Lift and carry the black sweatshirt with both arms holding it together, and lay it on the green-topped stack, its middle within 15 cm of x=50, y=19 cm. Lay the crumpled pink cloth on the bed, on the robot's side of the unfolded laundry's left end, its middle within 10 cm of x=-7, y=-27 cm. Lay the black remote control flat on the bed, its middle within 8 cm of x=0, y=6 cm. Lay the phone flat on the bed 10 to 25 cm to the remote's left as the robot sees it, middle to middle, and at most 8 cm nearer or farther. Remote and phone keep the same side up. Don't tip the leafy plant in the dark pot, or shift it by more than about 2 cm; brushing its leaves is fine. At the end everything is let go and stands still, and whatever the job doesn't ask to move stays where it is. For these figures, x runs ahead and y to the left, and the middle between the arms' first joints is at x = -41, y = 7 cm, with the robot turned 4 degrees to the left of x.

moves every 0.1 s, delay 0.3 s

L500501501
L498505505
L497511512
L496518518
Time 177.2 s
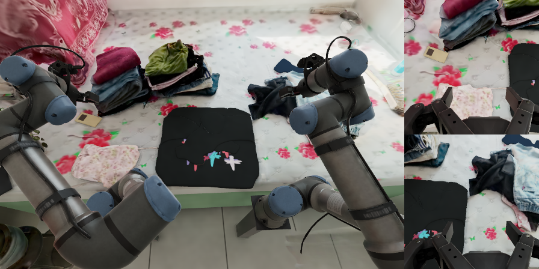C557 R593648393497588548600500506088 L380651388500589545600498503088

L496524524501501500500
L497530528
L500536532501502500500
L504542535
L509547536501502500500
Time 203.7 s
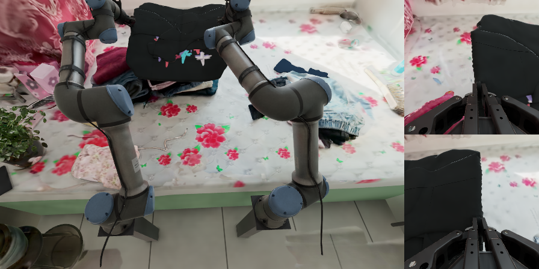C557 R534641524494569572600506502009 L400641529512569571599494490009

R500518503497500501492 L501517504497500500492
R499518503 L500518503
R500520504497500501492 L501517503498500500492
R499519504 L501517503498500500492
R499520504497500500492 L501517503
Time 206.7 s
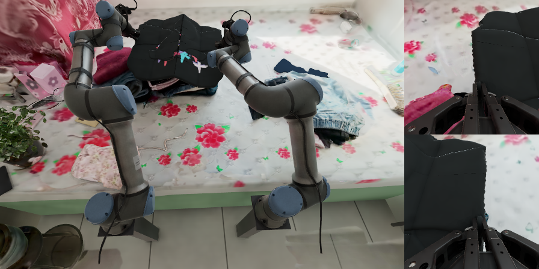C557 R530680527481576563598517510010 L400664533511577563599494490009

R497510500499499501491 L500506500
R497509499 L500506500499500500492
R497509500 L500506500
R498507499 L501505500
R498508499499499501491 L501505500
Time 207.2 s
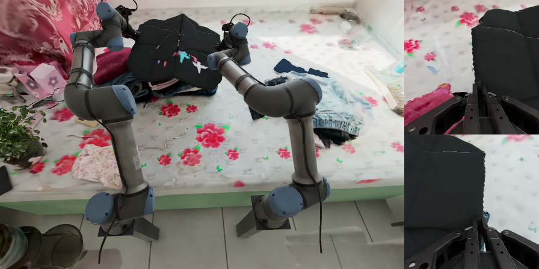C557 R529684527479576562598518510010 L400665532512577562599493490009

R498508499 L501506500
R498506500 L501505500
R498506500 L501505500
R498506500 L501504500499500500492
R498506499 L501504500
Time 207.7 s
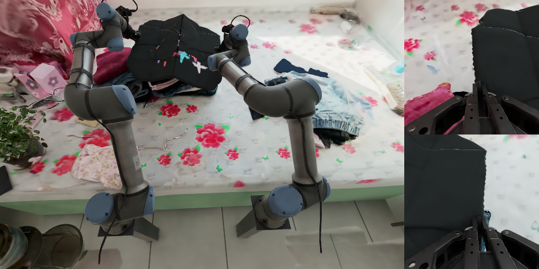C557 R529686527478576561598519511010 L400666532511578562599493491009

R498506499 L501504500
R498506499499499501491 L501505500
R498505500 L501504500
R498506500 L501503500
R499505500 L501502500
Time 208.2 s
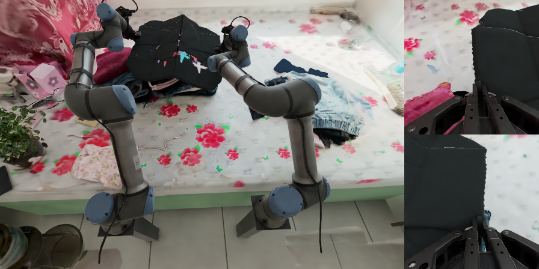C557 R529687527478576561598519511010 L399666532511578562599493491009

R499505500 L501503500
R499506499 L501503500
R498506499 L500503500499500500492
R499505499 L500502500
R498504500 L500501500
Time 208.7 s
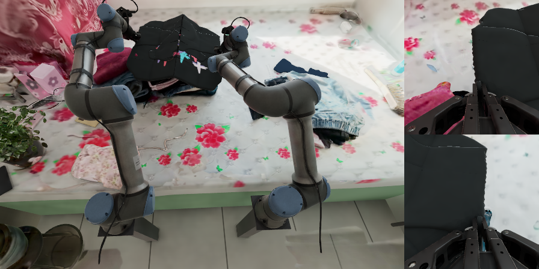C557 R529688527477576561597520511010 L400667532511578562599493491009

R498504500
R499503500
hold
hold
R499500500500499500534 L501500500500500500534
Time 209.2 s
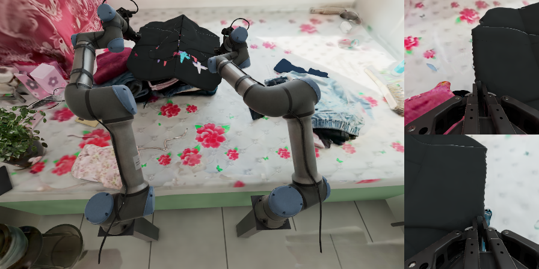C557 R529689527477576561597520511010 L399668532511578561599493491009

R500500500500499500534 L501500500500500500534
R500500500500500500534 L500500500500500500534
R501500500500501500523 L499500500500500500524
R501500500500500500511 L499500500500500500512
hold
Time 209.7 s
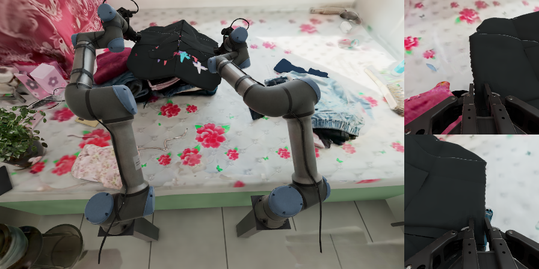C557 R528689527476576560597520512032 L400667532511578561599493491031

hold
hold
hold
hold
hold
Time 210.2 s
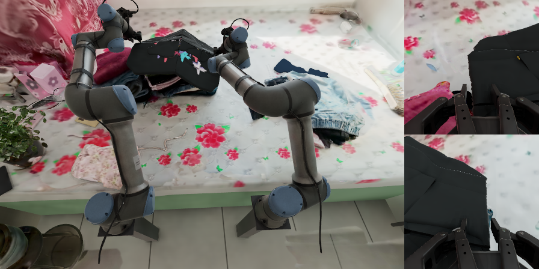C557 R528689527476576560597520512043 L400668532511578561599493491043

hold
R504496498 L499494499
R508493495 L498489497
R512490493 L497485495
R512490493 L497483494
R511489493 L498480494
R511490493 L498480494
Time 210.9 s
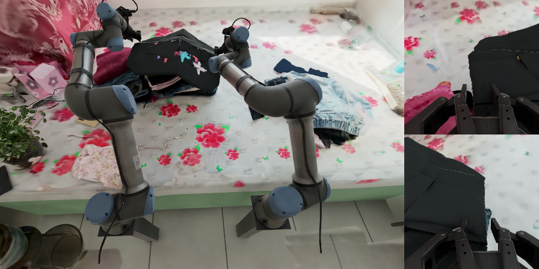C557 R531688526477576560597520512043 L399666532511579560599493491043

R511490493 L498480494
R512490493 L497480495
R508492495 L498485496
R504496498 L499491498
L500496499
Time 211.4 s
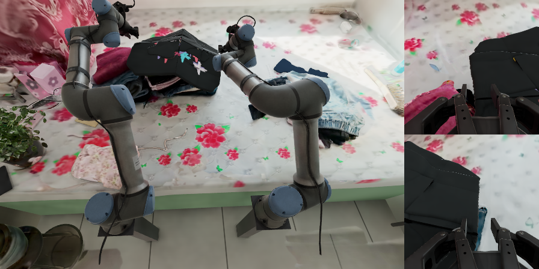C557 R536683522477576560597520512043 L398658529511579561599493491043

L500498499
L500498499
L501498499
L501497500
L501498500
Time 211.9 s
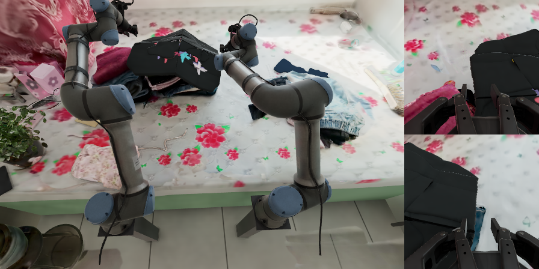C557 R537682522477576560597520512043 L397657529511579561599493491043

hold
hold
hold
R511497499500502500500
R544489496499505499500
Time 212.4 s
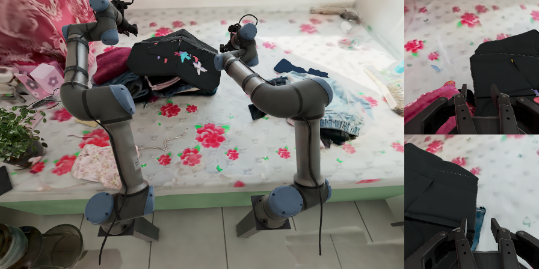C557 R537682522476576560597520512043 L398656529511578561599493491043

R591478489498509497500
R638467476497513496500
R599476480498510497500
R618473465497512497500
R645468442495515496500
R629472447496514497500
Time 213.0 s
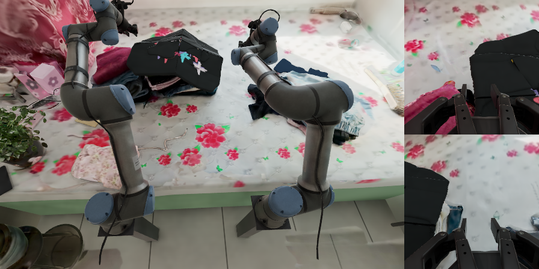C557 R576673514488579561599517498043 L398656529511578561599493491043

R627472428496515497500
R641473400494518496500
R623475410495515497500
R606478399495515497500
R604483375494517498500
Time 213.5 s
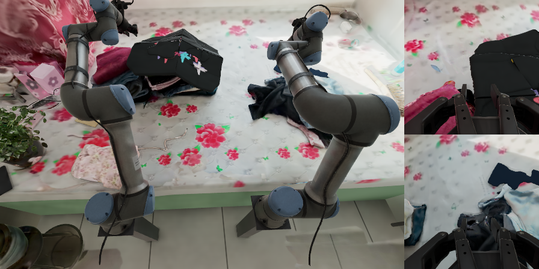C557 R635660482506583555596511474043 L398656529511578561599493491043

R591484388494516498500
R568489390495514499500
R559493379494515499500
R551494392495513499500
R532496407496511500500
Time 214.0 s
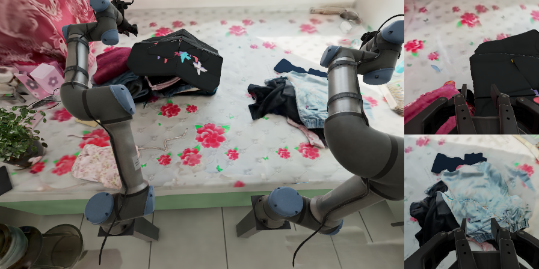C557 R678652427521588543586504450043 L398656529511578561599493491043

R524500412496510501500
R524500399496512501500
R510501439497508500500
R503501474499504500500
R500501493
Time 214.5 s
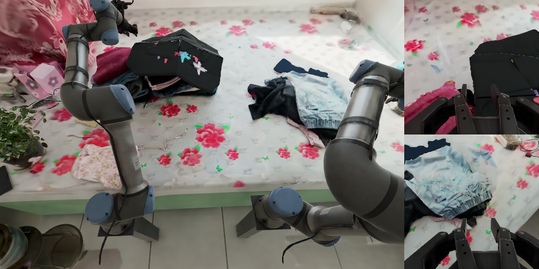C557 R692651381528590533575501434043 L398656529511578561599493491043

hold
hold
hold
hold
L496499497
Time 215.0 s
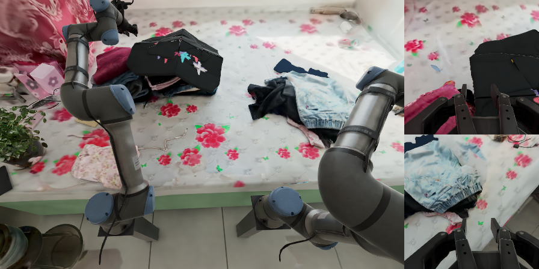C557 R692651377528591531574500432043 L398656529511579561599493491043

L487496488498499501500
L473492473496499503500
L459488457494498504500
L449487441493498505500
L443486425492497505500
L442487409490497506500
L445491395488497505500
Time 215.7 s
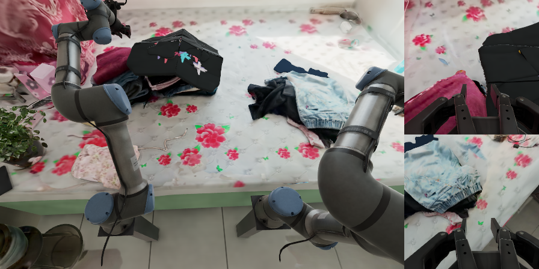C557 R692651377528591531574500432043 L384653516507583556600497493043

L450496382487497505500
L459504372486498504500
L469511365486498504500
L482519362485499502500
L494527363486499501500
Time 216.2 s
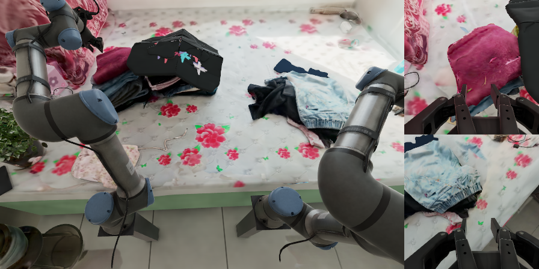C557 R692651377528591531574500432043 L359650468497592540600505497043

L505533367486499500500
L515539377487499499500
L522544386487500497500
L527546400489500497500
L528545413490500497500
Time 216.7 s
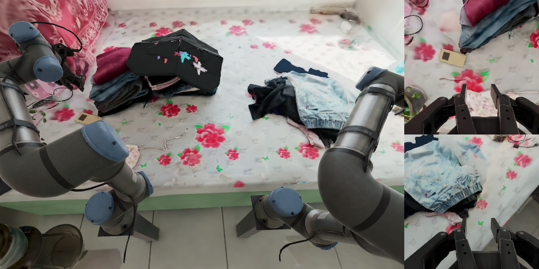C557 R692651377528591531574500432043 L355665401495599516600506497043

L528543428492500497500
L524536444493501496500
L520528460495501497500
L512517476497500498500
L505508490
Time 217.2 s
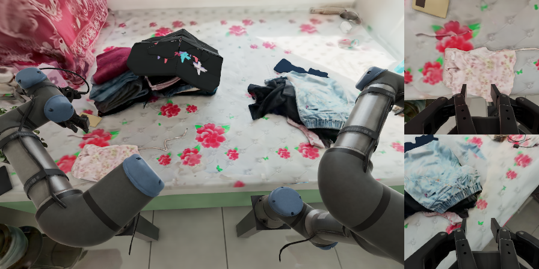C557 R692651377528591531574500432043 L366684365499600502600501496043

L501502497
hold
hold
hold
hold
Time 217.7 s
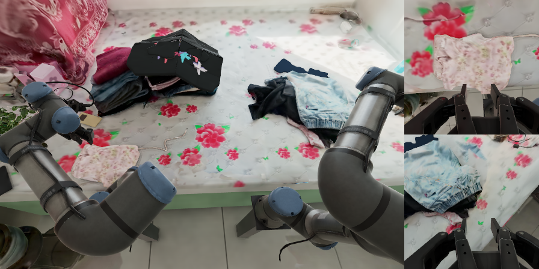C557 R692651377528591531574500432043 L368687361500600500600500496043

L499502501500501500500
L499506502500505500500
L498511503500510500500
L498517504500515500500
L497522506500519500500
L497527507500523500500
L498530507500527500500
L499532506500529500500
L500533505500530500500
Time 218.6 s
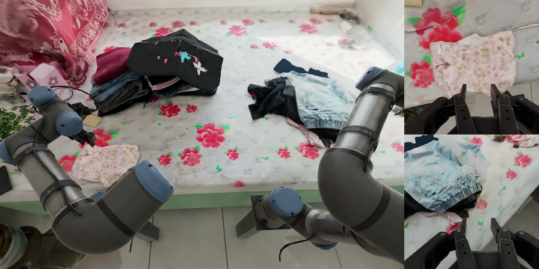C557 R692651377528591531574500432043 L367697363500600500595500468043

L501534505500530500500
L502534504500530500500
L503532503500530500500
L504530502500528500500
L504527501500526500500
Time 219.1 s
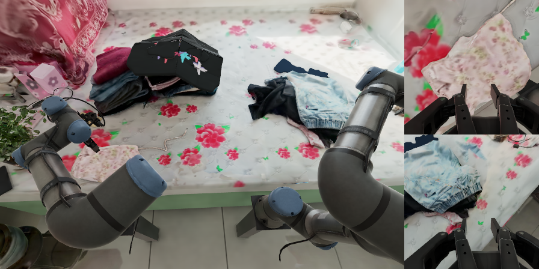C557 R692651377528591531574500432043 L367710365500600500573500431043

L505524501500522500500
L504520500500519500500
L504515500500514500500
L502509500500509500500
L501504501500503500500
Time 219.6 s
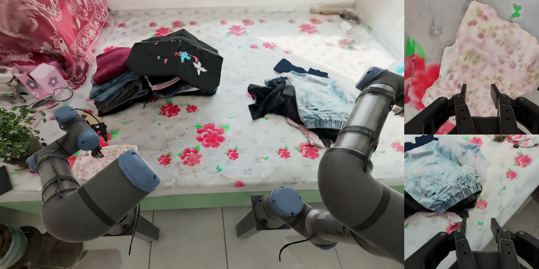C557 R692651377528591531574500432043 L369722366500600500541500409043

hold
hold
hold
hold
L500503500
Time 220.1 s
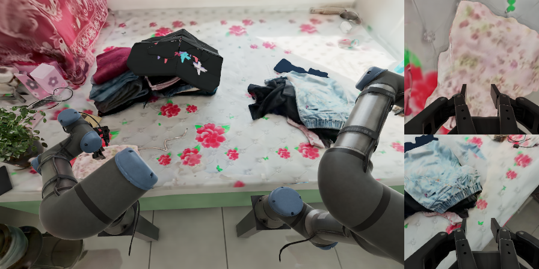C557 R692651377528591531574500432043 L370725366500600500534500406043

L500506500
L500508500
L500506500
L500505500
L500505500
L500506500
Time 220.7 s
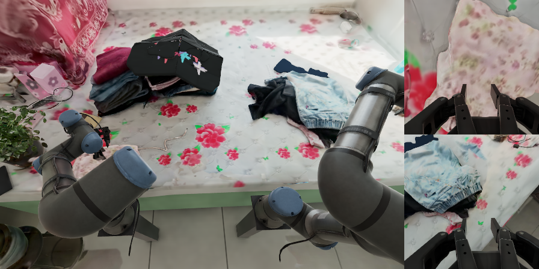C557 R692651377528591531574500432043 L370727366500600500534500406043

L500506500
L500505500
L500503500
L500503500
L500503500
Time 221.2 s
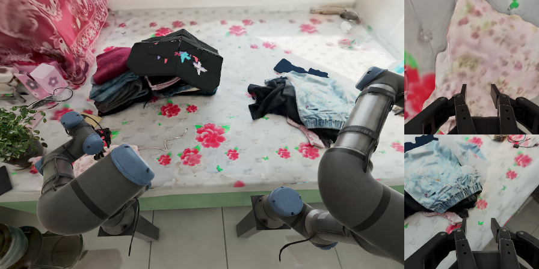C557 R692651377528591531574500432043 L370729366500600500534500406043

L500504500
L500503500
L500503500
L500502500
L501502499
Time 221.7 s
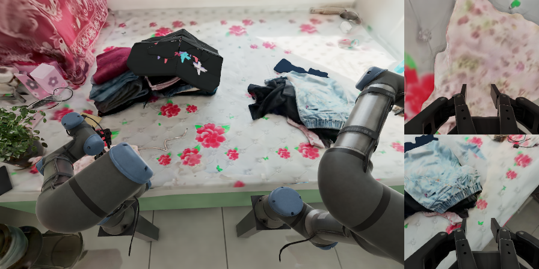C557 R692651377528591531574500432043 L370731366500600500534500406043

L501502499
L500503500
L499503501
L500503500
L500502500
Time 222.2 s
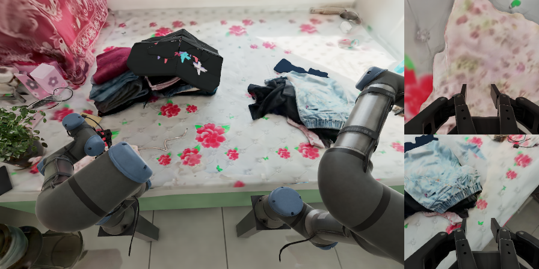C557 R692651377528591531574500432043 L370732366500600500534500406043

L500501500500500500486
L500500500500500500486
L500499500500500500472
L501499499500500500484
L500499500500500500471
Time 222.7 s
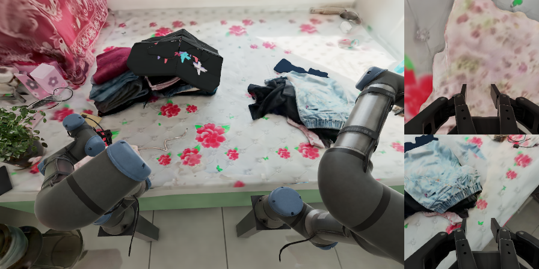C557 R692651377528591531574500432043 L370732366500600500534500406031

L500499500500500500484
L500500500500500500486
L500500500500500500492
L500500500500500500492
L500500500500500500492
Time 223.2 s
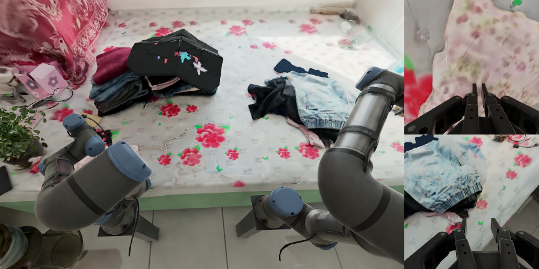C557 R692651377528591531574500432043 L370732366500600500534500406009

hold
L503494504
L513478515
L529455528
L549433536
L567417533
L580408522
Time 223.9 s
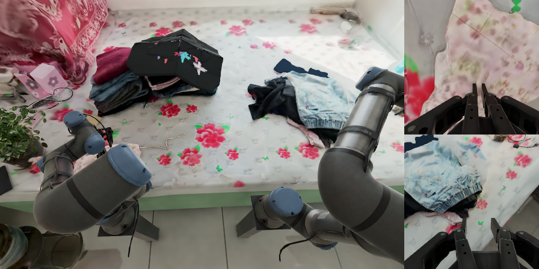C557 R692651377528591531574500432043 L375725370500600500534500406009

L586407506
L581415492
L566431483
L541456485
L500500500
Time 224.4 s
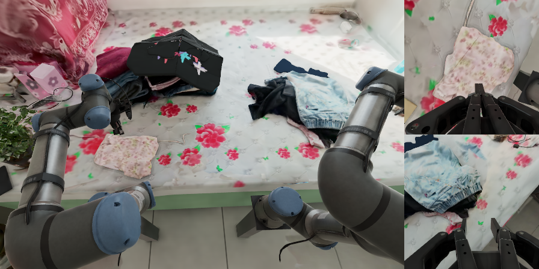C557 R692651377528591531574500432043 L410685377500600500534500406001

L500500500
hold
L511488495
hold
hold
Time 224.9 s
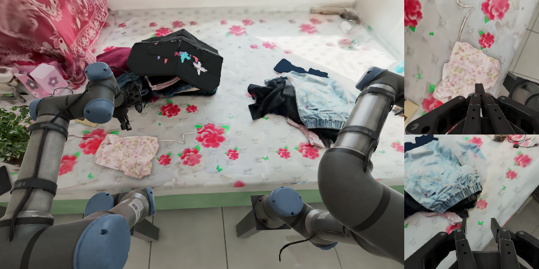C557 R692651377528591531574500432043 L419675373500600500534500406001

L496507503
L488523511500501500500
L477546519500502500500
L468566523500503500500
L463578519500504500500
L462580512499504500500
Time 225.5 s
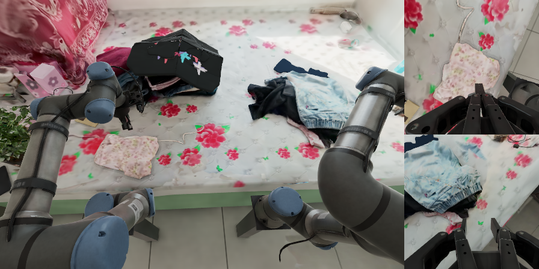C557 R692651377528591531574500432043 L414686378500600500532500405001

L466573503499503500500
L474559497500502500500
L484538496
L493517498
L498504500
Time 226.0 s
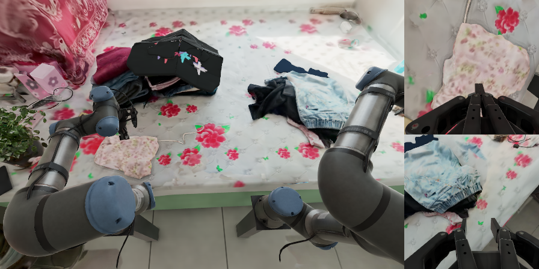C557 R692651377528591531574500432043 L399718382500600500528500404001

hold
hold
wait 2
L499506500500501499514
L498510500500501500513
L498511500500500500512
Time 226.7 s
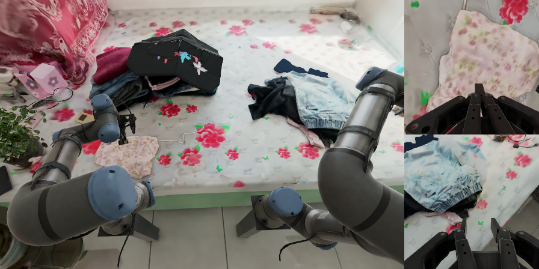C557 R692651377528591531574500432043 L398721381500600500528500404001

L498509500500500500514
L498509500499500500513
L497510501500500500513
L498507501
L498506500500500500513
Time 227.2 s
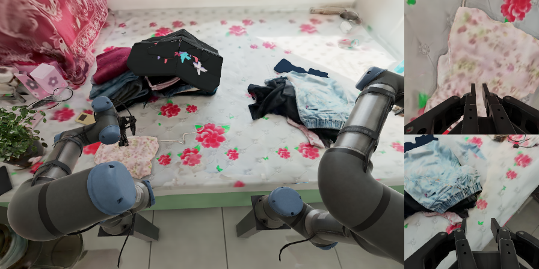C557 R692651377528591531574500432043 L397725381500600500527500404026

L499506500500500500513
L498507500500500500513
L498507500
L499506501
L500504500
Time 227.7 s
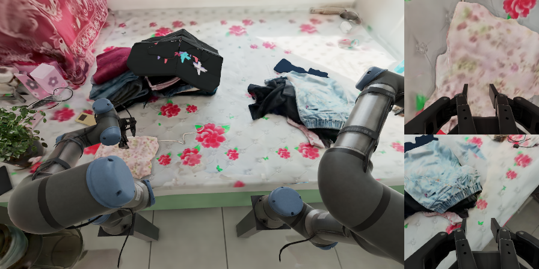C557 R692651377528591531574500432043 L396728382500600500527500404040

L500503501
L500503500
L499504501
L499504500
L499504500
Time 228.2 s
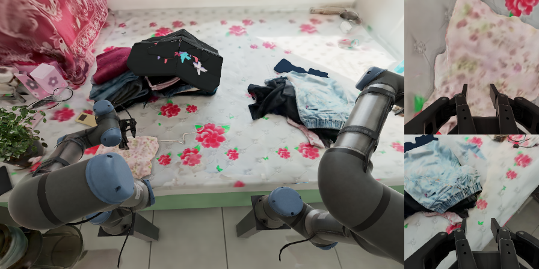C557 R692651377528591531574500432043 L396730382500600500527500404040

L500503500
L500503500
L500502500
L500503500
L500503500
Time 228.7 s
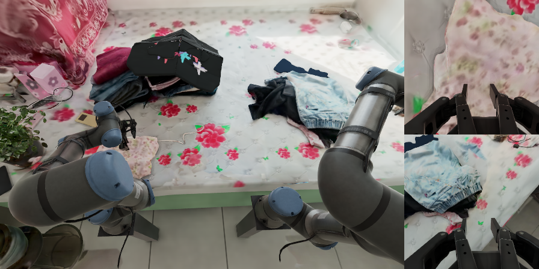C557 R692651377528591531574500432043 L396731382500600500527500404040

L500503500
L500503500
L500503500
L500503500
L500502500
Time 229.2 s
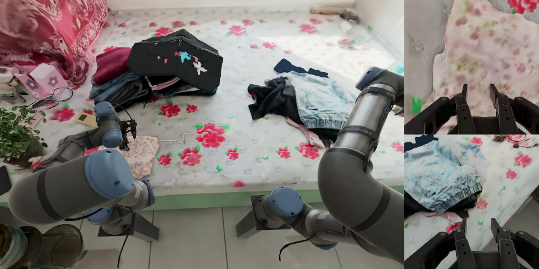C557 R692651377528591531574500432043 L396732382500600500527500404040

L500501500500500500489
L500500500500500500489
L500499500500500500475
L500499500500500500485
L500499500500500500472
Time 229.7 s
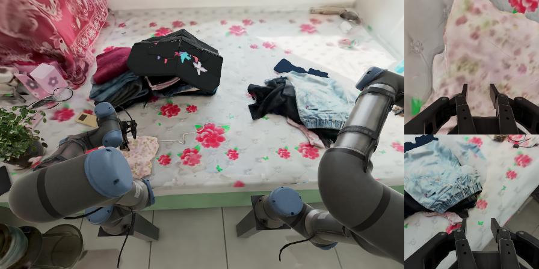C557 R692651377528591531574500432043 L396733382500600500527500404030

L500499500500500500485
L500499500500500500486
L500499500500500500492
L500500501500500500492
L500500501500500500492
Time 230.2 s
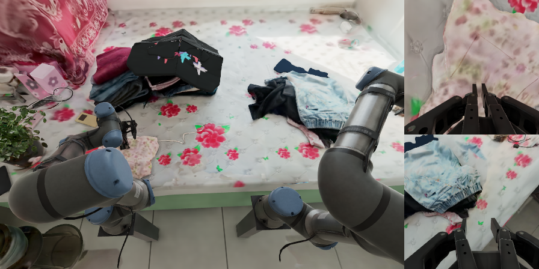C557 R692651377528591531574500432043 L396733382500600500527500404009

hold
L502496502
L508485505
L516468510
L526451512
L534437510
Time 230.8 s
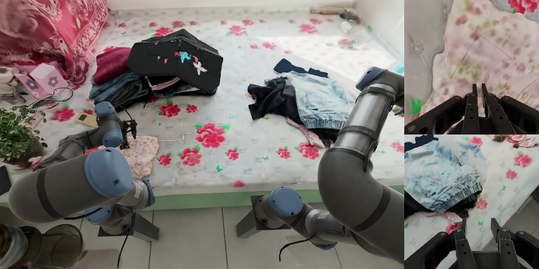C557 R692651377528591531574500432043 L397731382500600500527500404009

L541427504
L545421497
L545421488
L543425480
L537435476
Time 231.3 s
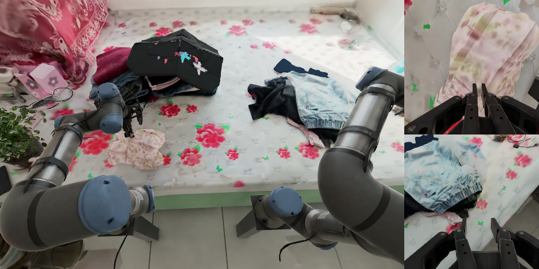C557 R692651377528591531574500432043 L415699384500600500527500404009

L529449477
L517468484
L507486492
L501497498
hold
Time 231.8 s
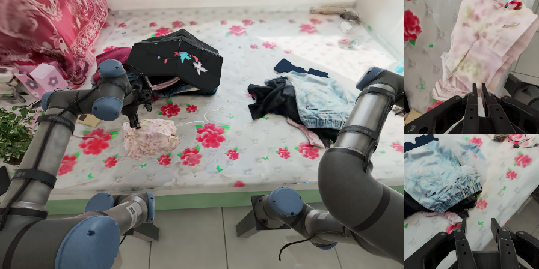C557 R692651377528591531574500432043 L428675375500600500527500404009

hold
hold
hold
hold
hold
